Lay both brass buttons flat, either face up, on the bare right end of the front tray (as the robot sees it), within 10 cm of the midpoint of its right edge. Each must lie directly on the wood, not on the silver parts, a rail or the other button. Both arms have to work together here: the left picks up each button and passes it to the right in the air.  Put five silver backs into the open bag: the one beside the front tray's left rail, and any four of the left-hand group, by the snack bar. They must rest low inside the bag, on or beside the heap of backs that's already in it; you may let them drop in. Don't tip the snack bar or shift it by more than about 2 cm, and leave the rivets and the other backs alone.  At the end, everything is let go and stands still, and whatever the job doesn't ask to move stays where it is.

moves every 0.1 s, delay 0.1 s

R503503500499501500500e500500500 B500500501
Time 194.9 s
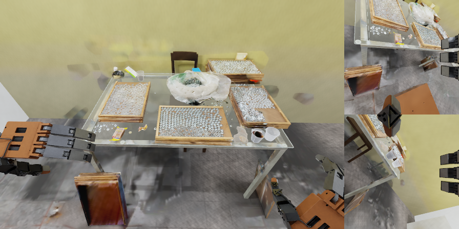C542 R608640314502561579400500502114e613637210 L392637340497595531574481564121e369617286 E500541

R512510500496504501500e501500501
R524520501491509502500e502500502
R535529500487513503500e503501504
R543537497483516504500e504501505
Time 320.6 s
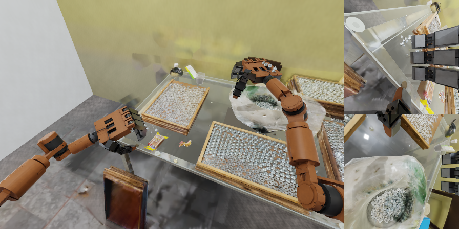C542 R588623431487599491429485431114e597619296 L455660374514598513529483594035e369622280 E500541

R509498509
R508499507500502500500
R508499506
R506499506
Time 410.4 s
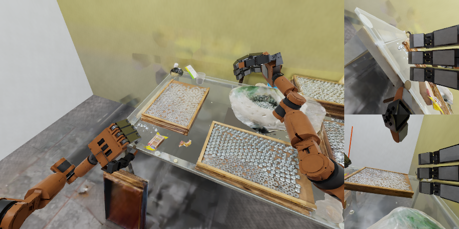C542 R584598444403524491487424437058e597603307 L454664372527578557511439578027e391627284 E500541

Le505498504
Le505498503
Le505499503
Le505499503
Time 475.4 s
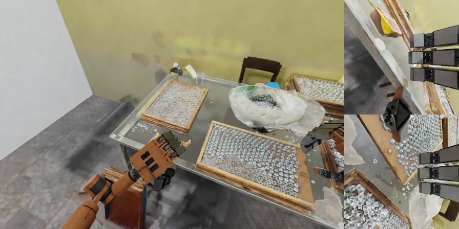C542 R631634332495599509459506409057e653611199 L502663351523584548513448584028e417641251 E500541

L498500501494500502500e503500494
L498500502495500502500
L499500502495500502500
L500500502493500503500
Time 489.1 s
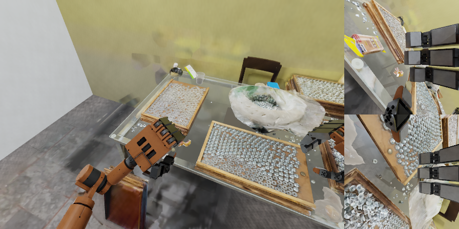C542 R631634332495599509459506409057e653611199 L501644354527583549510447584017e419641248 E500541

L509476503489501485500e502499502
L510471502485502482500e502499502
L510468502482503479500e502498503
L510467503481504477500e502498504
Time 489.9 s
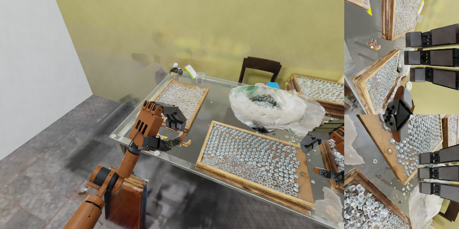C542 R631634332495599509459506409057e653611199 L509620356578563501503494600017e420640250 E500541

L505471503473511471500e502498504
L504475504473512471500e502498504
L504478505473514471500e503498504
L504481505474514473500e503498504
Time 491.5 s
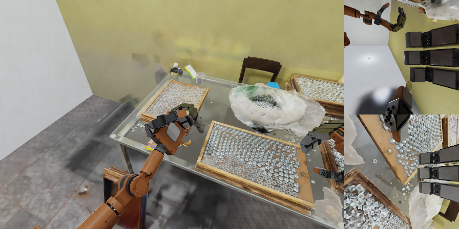C542 R631634332495599509459506409057e653611199 L515601360557431456581539543017e423637255 E500541

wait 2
R493498503502499501500e497505503
R472491510505496503500e493515509
R447481519509493506500e487525519
R426469524514490508500e483532528
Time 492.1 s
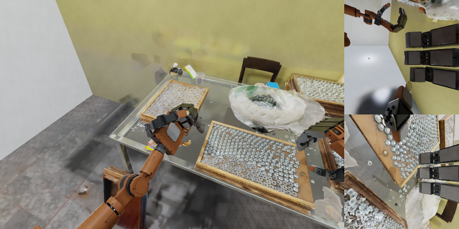C542 R620632336491598515463510408057e650617204 L515601360557431456581539543017e423637255 E500541

R414458524516488508500e480534535
R410450519516487508500e480532540
R417449513516488506500e481527540
R436455507514490505500e485519535
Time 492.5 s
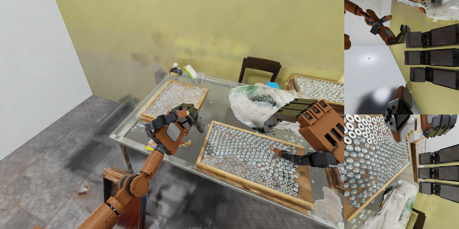C542 R584613344476591534478529407057e643628217 L515601360557431456581539543017e423637255 E500541

R461471502509493503500e491511523
R484488500503497501500e496504510
R497497501
hold
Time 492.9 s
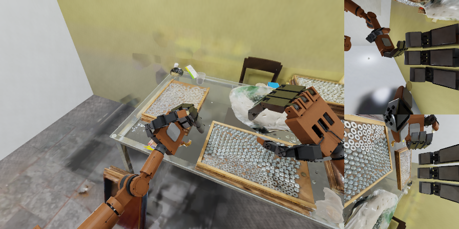C542 R574605344471587540483536408057e640633224 L515601360557431456581539543017e423637255 E500541

hold
hold
R495501503501499501500e495503504
R482503512504497503500e482512517
R462502521508495506500e468519533
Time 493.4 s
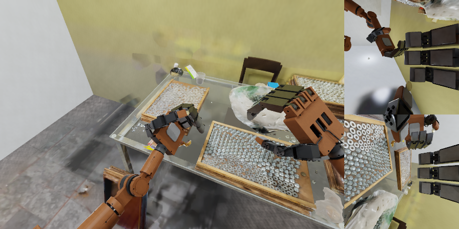C542 R573606345470586540483537409057e637634227 L515601360557431456581539543017e423637255 E500541

R437497525512491508500e455521549
R416489523515487509500e447517560
R404479515518486508500e445509563
R405473505517486507500e449501558
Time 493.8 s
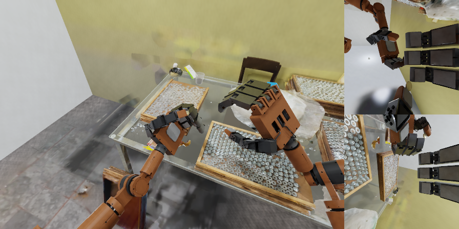C542 R540603356454572552491555417057e618641248 L515601360557431456581539543017e423637255 E500541

R424476499514488505500e460495546
R450481496510492503500e474495530
R480491497504497501500e490497511
R495497498
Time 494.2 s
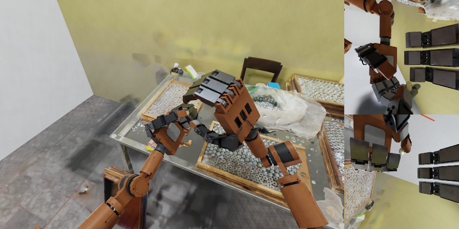C542 R518595354444561555498566425057e605640262 L515601360557431456581539543017e423637255 E500541

hold
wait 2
R499502503499499498500
R497504504499497496500
R496503505500497496500
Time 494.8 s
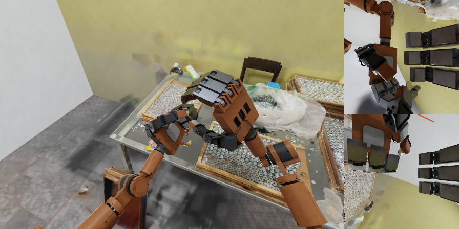C542 R517596355444562554500566425057e605640264 L515601360557431456581539543017e423637255 E500541

R496503504499498496500
R497503504499498497500
R497503504500498497500
R497502503500498497500
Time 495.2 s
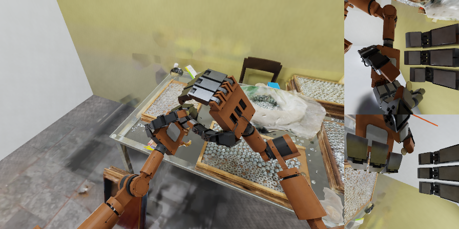C542 R515597357445566552506564424057e607639268 L515601360557431456581539543017e423637255 E500541

R498501503499498498500
R499501502
R499501502500499498500
R499501502
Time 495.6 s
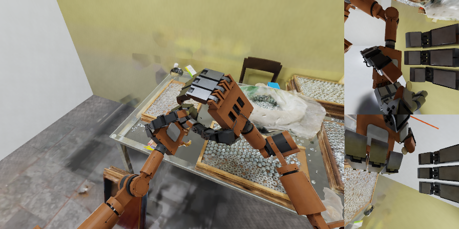C542 R514598358446568550510564424057e607637270 L515601360557431456581539543017e423637255 E500541

R499500503500499498500
R498500502499498498500
R498500502499498498500
R499501502
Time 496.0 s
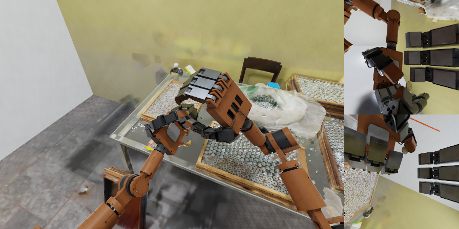C542 R514598358447570548513563423057e608636273 L515601360557431456581539543017e423637255 E500541

R499501502500499498500
R499500502
R499500503500499498500
R499500502
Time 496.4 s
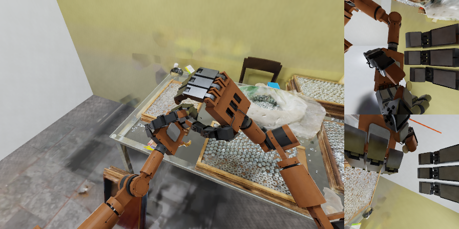C542 R513598359448571547516562424057e609635275 L515601360557431456581539543017e423637255 E500541

R499500502
R499501502
R499501502
hold
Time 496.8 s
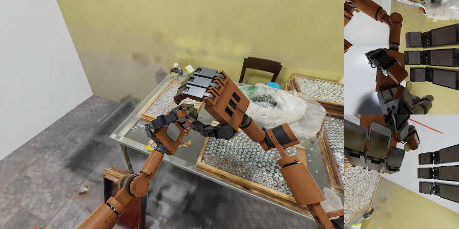C542 R513599361448572546517562423057e609635276 L515601360557431456581539543017e423637255 E500541

hold
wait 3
R499500501500500500495
R499500502500500500495
R499500502
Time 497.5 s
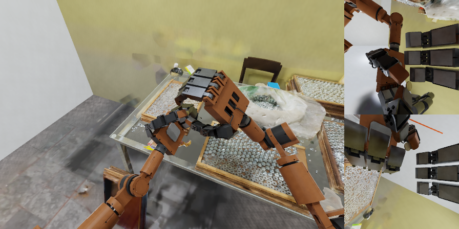C542 R513599361448572546517562423051e609634276 L515601360557431456581539543017e423637255 E500541

R498500502
R498500502500500500492
R499500502500500500492
hold
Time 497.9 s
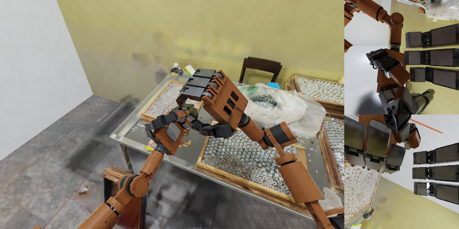C542 R512599362448572546517562423043e608634277 L515601360557431456581539543017e423637255 E500541

R499500500500500500494
hold
hold
hold
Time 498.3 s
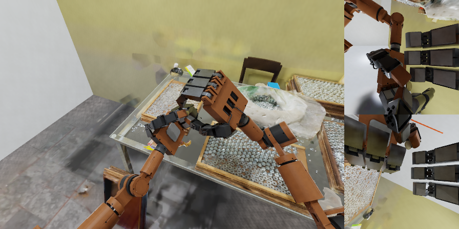C542 R512599362448572546517562423038e608634277 L515601360557431456581539543017e423637255 E500541

hold
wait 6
R500499500500500500495
R500499501500500500495
hold
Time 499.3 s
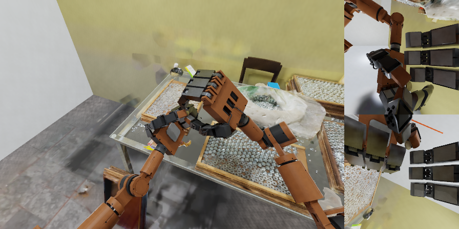C542 R512599362448572546517562423032e608634277 L515601360557431456581539543017e423637255 E500541

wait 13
R500501499
R501501498
hold
R500501499500500500493
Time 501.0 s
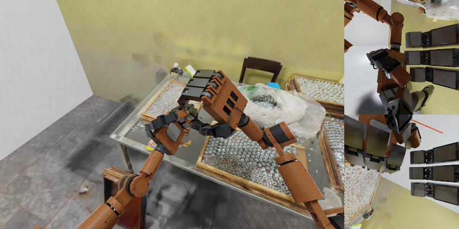C542 R512599362448572546517561423032e608634277 L515601360557430456581539543017e423637255 E500541

R500501499500500500493
hold
hold
hold
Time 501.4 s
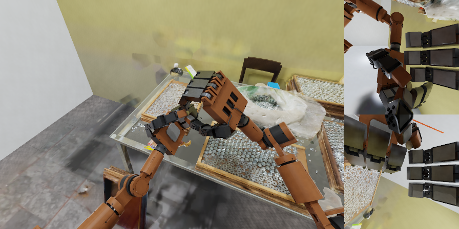C542 R512600362449572547517562423025e608634277 L515601360557431456581539543017e423637255 E500541

hold
hold
R499499499
R499498499
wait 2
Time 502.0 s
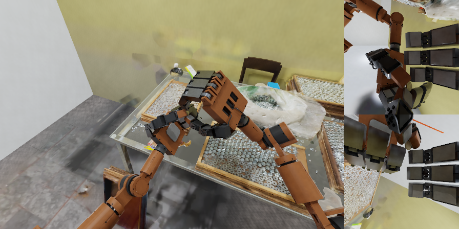C542 R512599362449572547517562423025e608634277 L515601360557430456581539543017e423637255 E500541

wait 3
R499500500500500500495
R499500500500500500495
hold
hold
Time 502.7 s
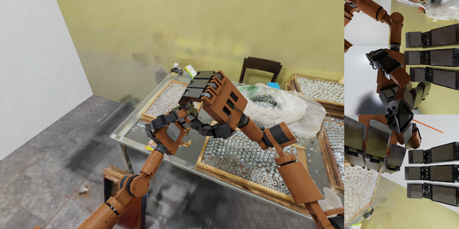C542 R512599362449572547517562423020e608634277 L515601360557431456581539543017e423637255 E500541

hold
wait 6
L500500500500500500506
L500500500500500500506
hold
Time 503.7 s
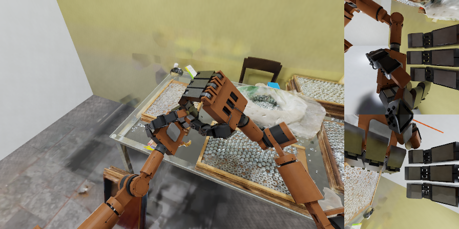C542 R512599362449572547517562423020e608634277 L515601360557431456581539543022e423637255 E500541

hold
hold
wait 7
L500500500500500500507
L500499500500500500507
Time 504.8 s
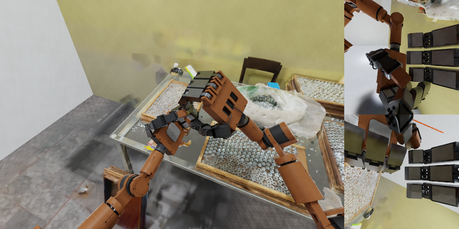C542 R512599362449572547517562423020e608634277 L515601360556430456582539543028e423637255 E500541

hold
hold
hold
hold
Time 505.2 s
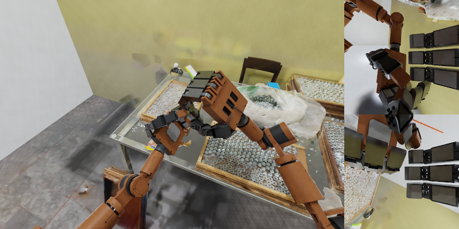C542 R512599362449572547517562423020e608634277 L515601360556430456582539543028e423637255 E500541

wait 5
L500500500500500500508
R501500500 L500500501500500500508
R502500500
R502499500
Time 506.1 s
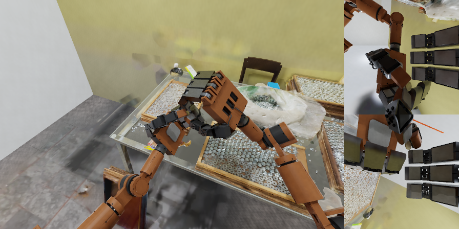C542 R512599362449572547517562423020e608634277 L515601361556430456582539543036e423637255 E500541

R503498500
R504498499
R504497498
R504496497
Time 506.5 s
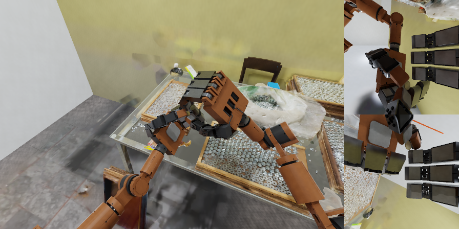C542 R513599361449572547517562423020e609634276 L515601361556430456582539543035e423637255 E500541

R506494497
R507493497
R508493497
R508494496
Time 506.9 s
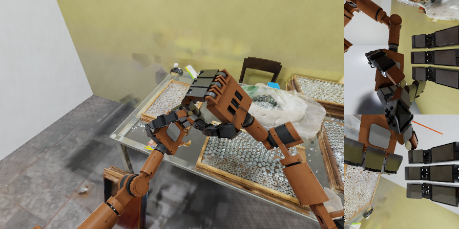C542 R515597359449572546518562423020e611634276 L515601361556430456582539543035e423637255 E500541

R508494497
R507495498
R506495498
R506496499
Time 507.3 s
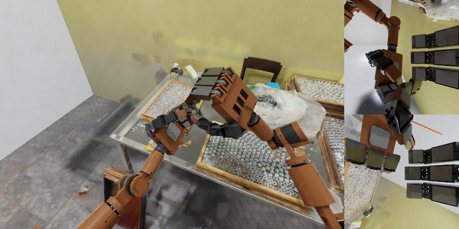C542 R518595358449572546518562423020e613634275 L515601361556430456582539543035e423637255 E500541

R506497499
R506498499
R505498499
R505497500
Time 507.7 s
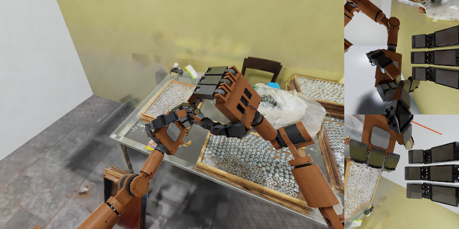C542 R520594357449572546518562423020e615634274 L515601361556430456582539543035e423637255 E500541

R505497500
R504498500
R503498499
R503498499
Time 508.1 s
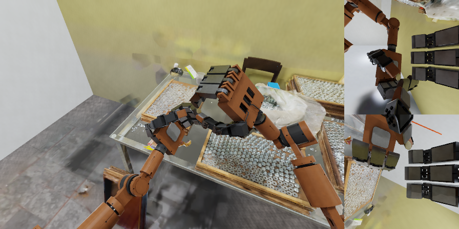C542 R521593357449572546518562423020e616634274 L515601361556430456582539543035e423637255 E500541

R504499500 Le495500503
R503499500 Le495500503
R503499500
R503499500
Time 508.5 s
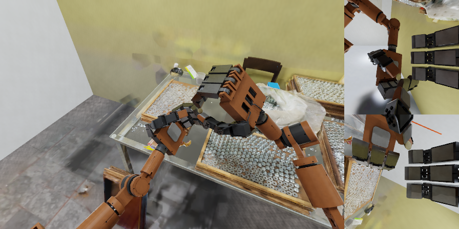C542 R522592357449572546518562423020e617634274 L516601360556430455582539543035e422637256 E500541

R503499500
R502498500
R502498500
R502499499
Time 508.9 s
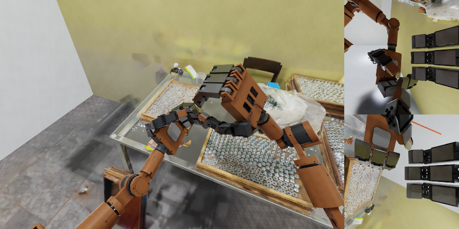C542 R523592357449572546518562423020e618634273 L515601361556430456582539543035e422637256 E500541

R503499500
R503499500
R503498500
R502499500
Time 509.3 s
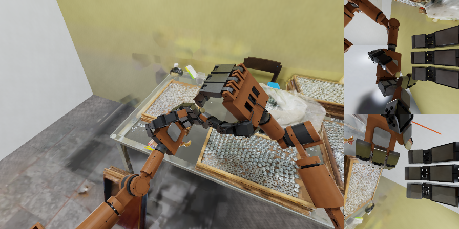C542 R524592357449572546518562423020e618634273 L515601361556430456582539543035e422637256 E500541

hold
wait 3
R504502500498501500500e503501496
R517510501495504500500e508505484
R534522501491509499500e515509468
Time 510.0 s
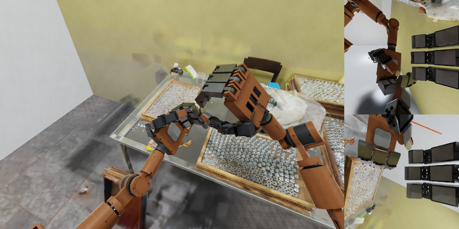C542 R528593356449573545516559421020e621635268 L515601361556430456582539543035e422637256 E500541

R549532500487513498500e522510452
R560538496485516497500e527507441
R566540490484518496500e530501434
R568539483484518494500e531494431
